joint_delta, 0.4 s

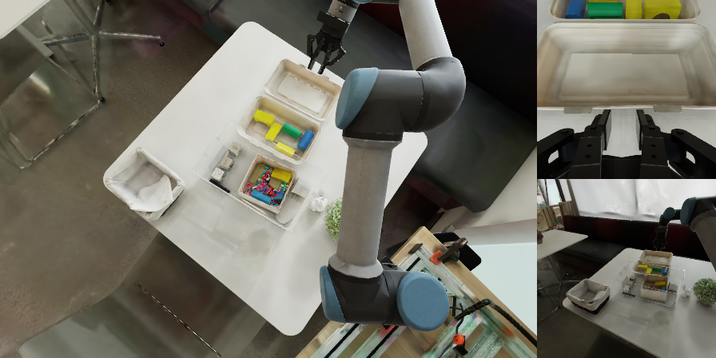R joints -223 -27 41 -62 -72 -161, 636 -311 51, -25 66 -71, 94 34 0, 24. Camera 274 197 945, 19 -16 -97, -64 -77 0

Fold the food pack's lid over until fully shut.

R507433523540506506501
